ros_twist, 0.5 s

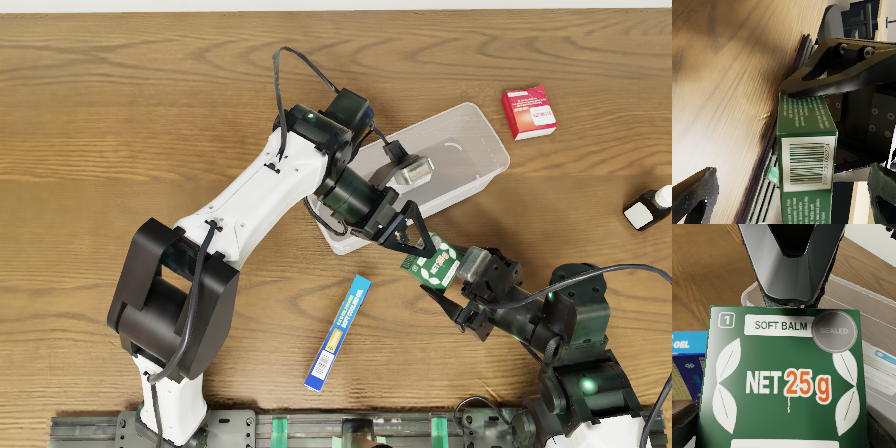R 211 -112 161, 58 72 -38, 81 -57 14, 62. L 240 -71 180, -45 -76 -47, -39 -30 87, 70. Camera 25 34 900, 32 0 -95, -1 -100 0

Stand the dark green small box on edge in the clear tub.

right_twist: {linear: {x: 0.000, y: 0.000, z: 0.000}, angular: {x: 0.00, y: 0.00, z: 0.00}}
right_gripper: {position: 0.058}
left_twist: {linear: {x: -0.011, y: -0.020, z: -0.012}, angular: {x: 0.00, y: 0.00, z: 0.00}}
left_gripper: {position: 0.065}
